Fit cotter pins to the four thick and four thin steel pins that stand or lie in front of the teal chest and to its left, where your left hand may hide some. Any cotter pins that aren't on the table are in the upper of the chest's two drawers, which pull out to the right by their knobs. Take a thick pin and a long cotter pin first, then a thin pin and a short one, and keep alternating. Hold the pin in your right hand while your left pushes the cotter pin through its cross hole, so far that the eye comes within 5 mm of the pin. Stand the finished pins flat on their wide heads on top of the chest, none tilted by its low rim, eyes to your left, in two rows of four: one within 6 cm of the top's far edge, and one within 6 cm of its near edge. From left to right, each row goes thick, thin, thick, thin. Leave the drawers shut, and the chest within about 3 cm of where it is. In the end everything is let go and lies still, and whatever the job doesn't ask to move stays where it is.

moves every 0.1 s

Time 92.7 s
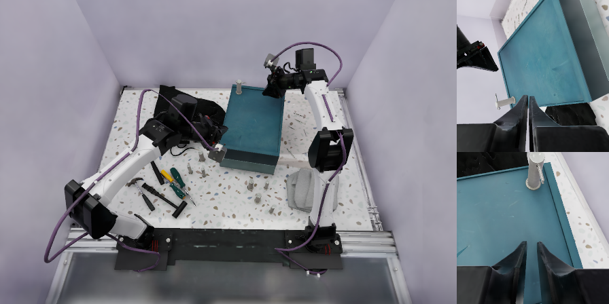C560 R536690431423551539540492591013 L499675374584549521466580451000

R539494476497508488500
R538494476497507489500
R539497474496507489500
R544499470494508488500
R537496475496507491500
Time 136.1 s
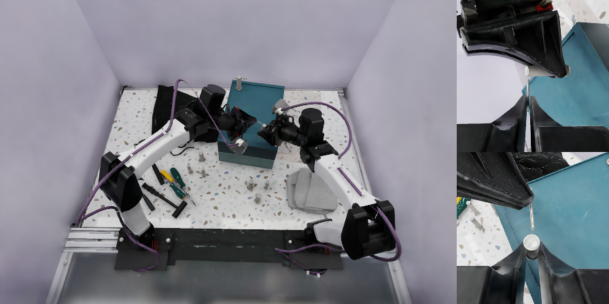C560 R528687382420525555558503582014 L523675382591542507462588471002

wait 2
L502501498
L504502496
L504502496
L502502497
L501502498
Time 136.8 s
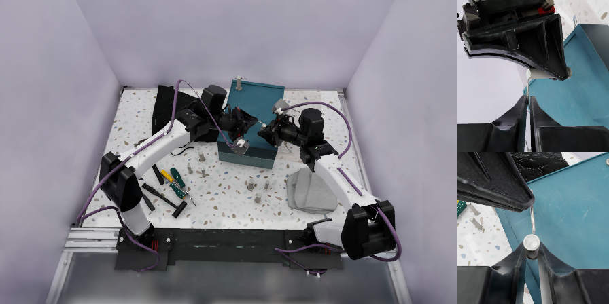C560 R528687382421525555558503582014 L524675382591542507462588471002

L501503498
L500503497
L500503497
L500503497
L500503497
L500503497
L500503497
L500503498
L500503497
L500502497
L500502497
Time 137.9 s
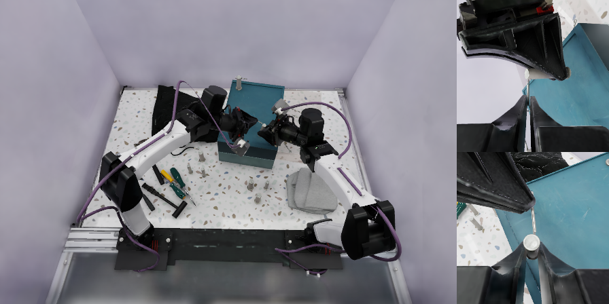C560 R528687382421525555558503582014 L524675382591542508462588471002

L500500497
L500500497
L500500497
L500500497
L500500498
L500500498
L500500498
L500500498
L500500498
L500500498
L500500498
L498499500
L495499501
L494499502
L495498502
L495497503
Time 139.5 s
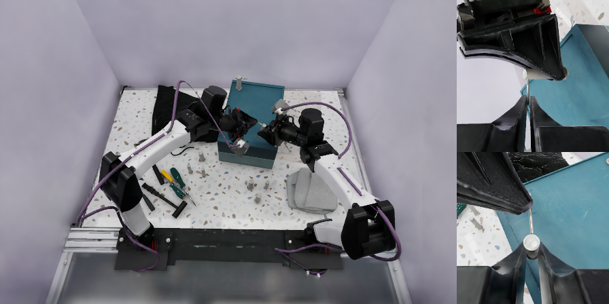C560 R528687382421525555558503582014 L524676381590542507461587470002

L495497503
L495497504
L495497506
R502499501 L495497507
R502499501 L495497506
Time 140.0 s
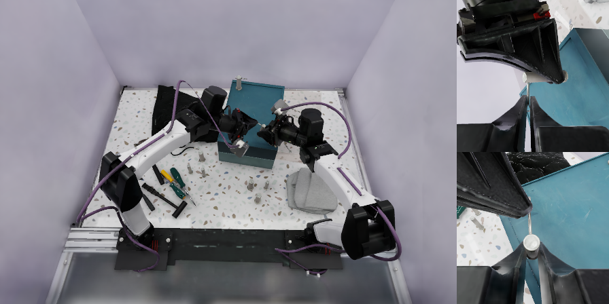C560 R527687382420525555557503582014 L524676380591542505461587470002

L496497505
L497497504
L497497504
L498497504
L498497503
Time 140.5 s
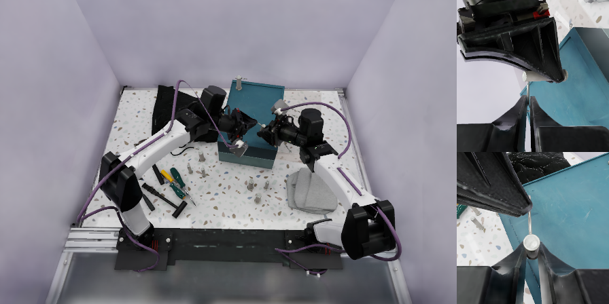C560 R527687382420525555557503582014 L524676381591542504461587471002

L499497503
L499498503
L499498503
L500497502
L500498502
L500498502
L500498502
L500498502
L500498502
L501498501
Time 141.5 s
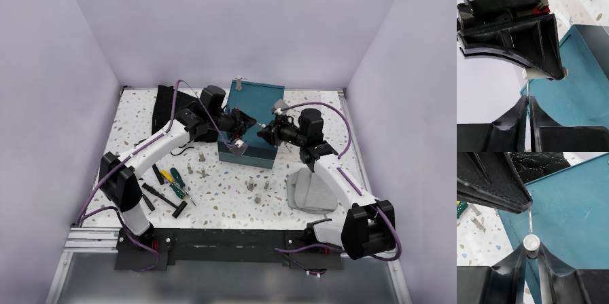C560 R527687382420525555557503582014 L523676381590542505461587471002

L501498501
L501498501
L501498500
L501498500
L501498500
L501498500
L501498500
L503498498
L505499496
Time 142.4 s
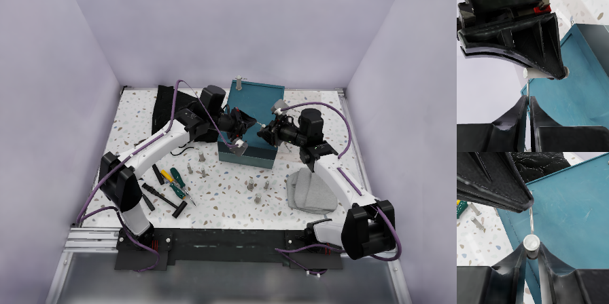C560 R527687382420525555557503582014 L523676381591542506461588471002

L506499494
L504500495
L503500495
L503502495
L503503495
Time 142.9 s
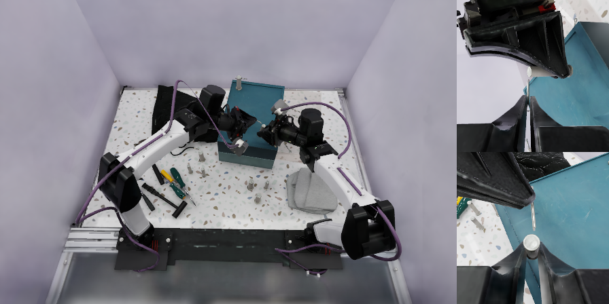C560 R527687382420525555557503582014 L524675382591541507462588472002

L503504496
L503504495
L503504496
L502504497
L501504498
L501504498
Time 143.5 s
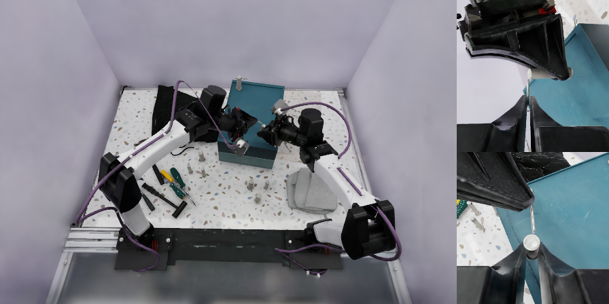C560 R527687382420525555557503582014 L524675381591541508462588472002

L501504497
L501503498
L501503498
L501503498
L501503498
L501503498
L501503498
L501503498
L501503498
L501503498
L501503498
L501503498
L500503498
L500502498
L500502499
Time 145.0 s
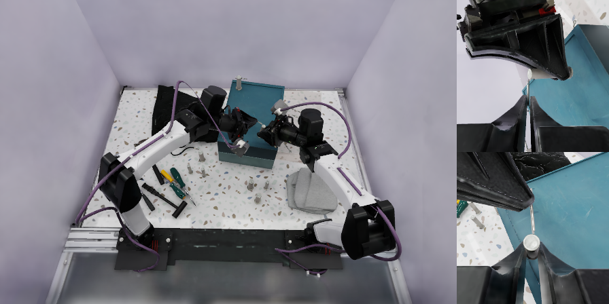C560 R527687382420526555557504582014 L524675381591542507462588471002

R499497501
R499497501
R499497501 L498502501
R499497501 L495502502
R499498501 L494502503
R499498501 L494502503
R499498501 L494501503
R499498501 L494500503
R500498501 L495500503
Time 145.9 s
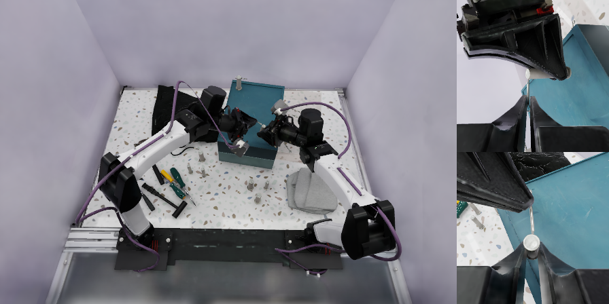C560 R527687382420526555557504582014 L524676381591542507462588471002

L495500503
L495500503
L495500502
L497500502
L497500502
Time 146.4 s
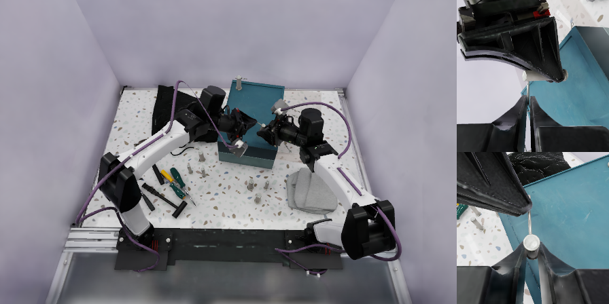C560 R527686382420525554557503582014 L524676381591542505461588471002

R501502500 L498500502
R501502499 L498500502
R501502500 L498500502
R501502500 L498500502
R501502499 L498500502
L498500502
L498500502
L499500502
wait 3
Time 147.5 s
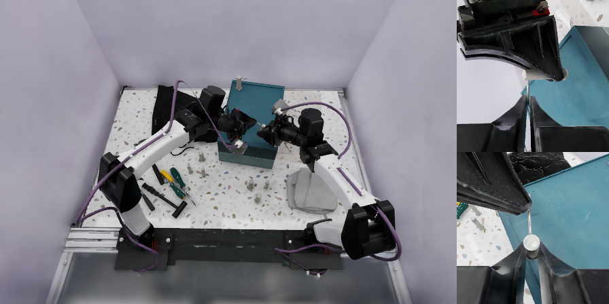C560 R527687382420525554557503582014 L523676381591542505461588471002

hold
hold
hold
L500499501
L500498502
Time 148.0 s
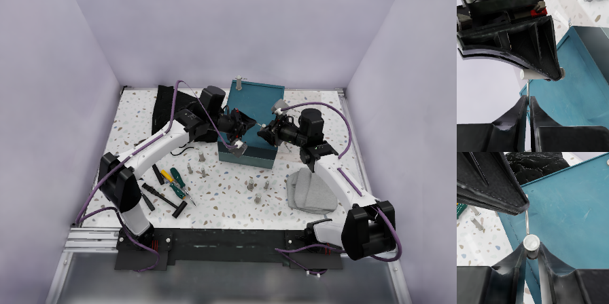C560 R527686382420525555558503582014 L523676381590542505461587471002

L500497502
L500497502
L500497501
L500497501
L500497501
L499497501
L499497501
L499497501
L500497500
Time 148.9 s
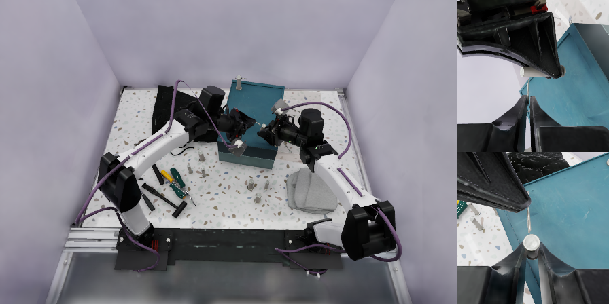C560 R527686382420525555558503582014 L523676381590542506461587471002

L500498500
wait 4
L502500498
L504499496
L504499496
L504499497
L503499498
L502500498
L502499498
L503500498
L502500498
hold
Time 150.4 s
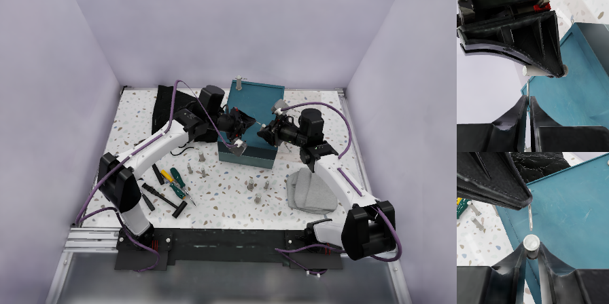C560 R527686382420525555557503582014 L523676381591542507462588471002

L502500499
L502500499
L501499499
L501500499
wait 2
L502500498
L505499497
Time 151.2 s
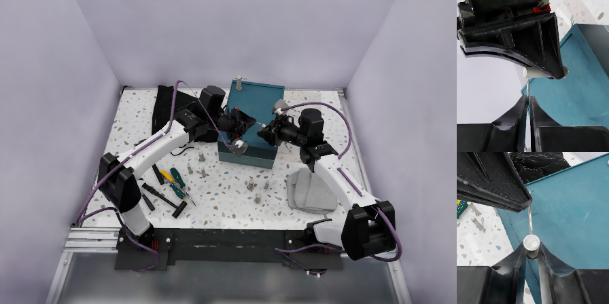C560 R527686382420525555557503582014 L523676381591542506461588471002

L504499497
L503500498
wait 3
L503500499
L505501498
L507501497
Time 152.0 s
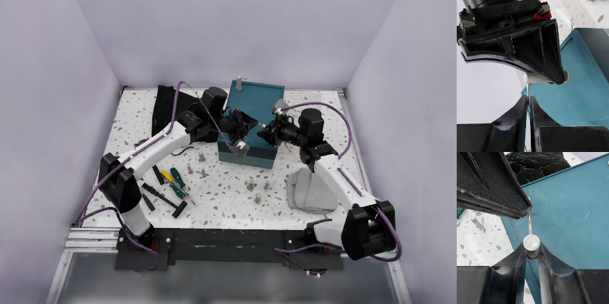C560 R527686382420525555557503582014 L525676380590542507461587471002

L508502496
L509502496
L509502496
L508502497
L507502497
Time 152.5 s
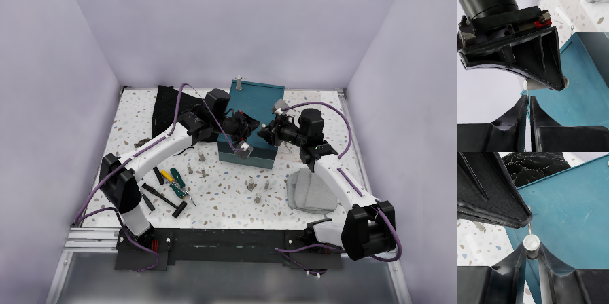C560 R527686382420525555557503582014 L526676379590543508461587470002

L505502498
L505501499
L504501499
L504501499
L504501499
L504501499
L504501499
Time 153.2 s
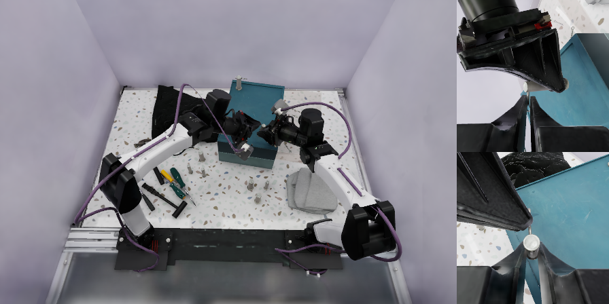C560 R527686382420525555557503582014 L527676378590543508461587471002

L503501499
L503501500
L502501500
hold
hold
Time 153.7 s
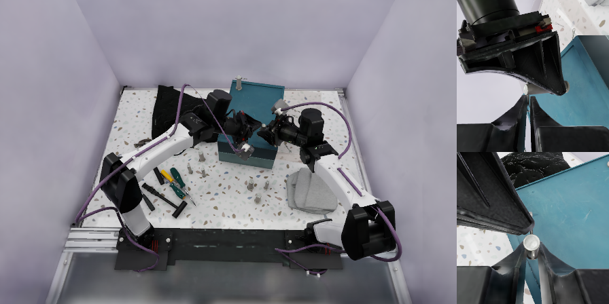C560 R527686382420525555557503582014 L528676378591542507462588471002

hold
hold
L499500500500500501518
L499500500500500501518
L499500500500500501516
L498502501
